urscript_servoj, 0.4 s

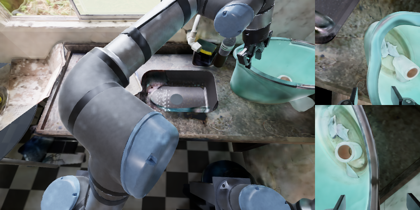R joints -116 -128 -41 -110 94 -75, 579 -727 287, -12 13 -98, 73 -66 -18, 87. L joints -126 -127 -52 -81 67 -77, 492 -348 281, -11 -41 -91, 63 -73 25, 52. Camera 68 -2 743, 43 4 -90, 4 -100 -3
servoj([-2.0314, -2.2420, -0.7172, -1.9213, 1.6346, -1.3140]) # right
rq_move(1) # right
servoj([-2.2043, -2.2141, -0.9137, -1.4148, 1.1708, -1.3382]) # left
rq_move(104) # left

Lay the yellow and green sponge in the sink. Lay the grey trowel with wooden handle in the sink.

servoj([-2.0314, -2.2438, -0.7178, -1.9207, 1.6343, -1.3146]) # right
rq_move(0) # right
servoj([-2.1999, -2.1579, -0.9760, -1.4338, 1.2447, -1.3774]) # left
rq_move(103) # left
